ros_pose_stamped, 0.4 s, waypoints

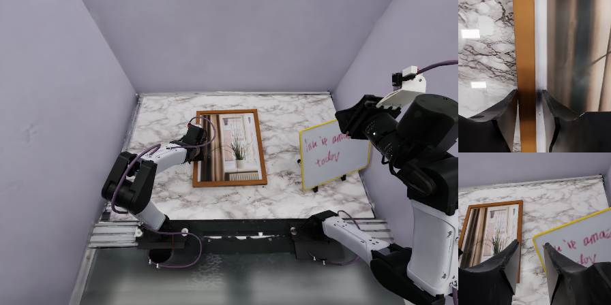R 226 -265 456, 96 8 -26, 3 -98 -17, 31. L 338 191 29, 56 2 -83, 3 -100 0, 30. Camera -112 42 853, 49 -1 -87, -1 -100 0
right_pose: {position: {x: 0.2261, y: -0.2654, z: 0.4560}, orientation: {x: -0.794, y: 0.039, z: -0.602, w: 0.078}}
right_gripper: {position: 0.0311}
left_pose: {position: {x: 0.3382, y: 0.1909, z: 0.0287}, orientation: {x: -0.956, y: -0.014, z: -0.292, w: 0.005}}
left_gripper: {position: 0.0297}

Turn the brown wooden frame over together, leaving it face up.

right_pose: {position: {x: 0.2265, y: -0.2648, z: 0.4561}, orientation: {x: -0.797, y: 0.038, z: -0.598, w: 0.076}}
right_gripper: {position: 0.0320}
left_pose: {position: {x: 0.3382, y: 0.1909, z: 0.0587}, orientation: {x: -0.956, y: -0.012, z: -0.293, w: 0.008}}
left_gripper: {position: 0.0350}
